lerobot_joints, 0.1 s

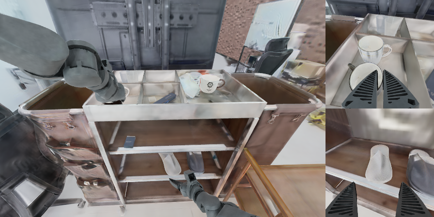R joints -40 -38 -67 -80 49 4 -23, 500 -92 -92, 73 27 -62, 35 -94 0, 118. L joints -107 43 161 -139 -158 -17 44, 587 216 428, 71 6 -70, 18 -98 9, 14. Base. Camera 51 19 744, 83 -1 -56, -1 -100 0
{"right_j1.pos": -39.7, "right_j2.pos": -38.0, "right_j3.pos": -67.5, "right_j4.pos": -79.6, "right_j5.pos": 48.9, "right_j6.pos": 3.9, "right_j7.pos": -23.3, "right_grip.pos": 98, "left_j1.pos": -106.6, "left_j2.pos": 43.0, "left_j3.pos": 161.4, "left_j4.pos": -138.6, "left_j5.pos": -158.1, "left_j6.pos": -16.6, "left_j7.pos": 44.3, "left_grip.pos": 12, "forward.pos": 0.0, "left.pos": 0.0, "turn_left.pos": 0.0}

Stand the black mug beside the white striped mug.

{"right_j1.pos": -39.7, "right_j2.pos": -38.0, "right_j3.pos": -67.5, "right_j4.pos": -79.6, "right_j5.pos": 48.9, "right_j6.pos": 3.9, "right_j7.pos": -23.3, "right_grip.pos": 100, "left_j1.pos": -106.4, "left_j2.pos": 42.9, "left_j3.pos": 161.4, "left_j4.pos": -138.8, "left_j5.pos": -157.8, "left_j6.pos": -16.8, "left_j7.pos": 44.2, "left_grip.pos": 0, "forward.pos": 0.0, "left.pos": 0.0, "turn_left.pos": 0.0}
